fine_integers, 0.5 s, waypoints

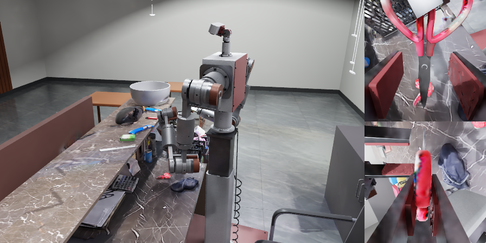R 283 -61 244, -16 79 -59, -3 -60 -80, 10. L 298 -5 235, -3 -60 -80, -94 30 -19, 40. Camera -429 1654 1043, 36 -87 -34, -93 -38 0
28338,-6082,24441,-22124,-592,1929,953,29833,-477,23452,15093,-21962,7059,3971

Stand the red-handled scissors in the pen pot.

28338,-6085,24436,-22127,-568,1941,322,29435,3637,29345,14205,-19306,7902,5607
